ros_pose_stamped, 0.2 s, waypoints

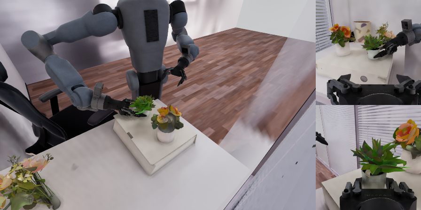R 367 -158 97, 44 86 -27, 89 -46 0, 50. L 253 31 143, 52 -80 -32, -84 -54 0, 103. Camera 903 -339 592, -71 33 -63, 42 91 0
right_pose: {position: {x: 0.3672, y: -0.1578, z: 0.0968}, orientation: {x: -0.681, y: -0.414, z: -0.515, w: 0.315}}
right_gripper: {position: 0.0503}
left_pose: {position: {x: 0.2526, y: 0.0306, z: 0.1430}, orientation: {x: 0.714, y: -0.388, z: 0.513, w: 0.279}}
left_gripper: {position: 0.1030}

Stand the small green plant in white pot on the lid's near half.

right_pose: {position: {x: 0.3668, y: -0.1588, z: 0.0934}, orientation: {x: -0.686, y: -0.412, z: -0.514, w: 0.310}}
right_gripper: {position: 0.0878}
left_pose: {position: {x: 0.2524, y: 0.0299, z: 0.1427}, orientation: {x: 0.714, y: -0.390, z: 0.510, w: 0.279}}
left_gripper: {position: 0.1028}
